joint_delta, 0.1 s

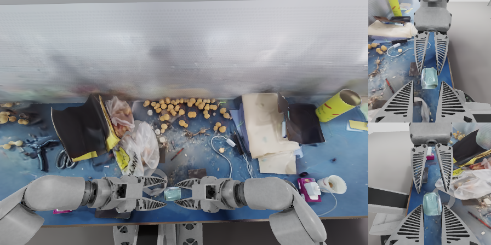R joints -62 -70 -23 -110 31 -25 71, 197 -149 135, 5 71 -70, 100 -7 0, 44. L joints 32 40 53 -115 -27 58 -56, 202 -92 151, 0 -67 -74, -100 0 0, 64. Base. Camera 174 -167 786, 43 -2 -90, -4 -100 0

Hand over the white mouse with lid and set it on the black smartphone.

R500500500500500500500456 L508486507504506502513499 B500500500
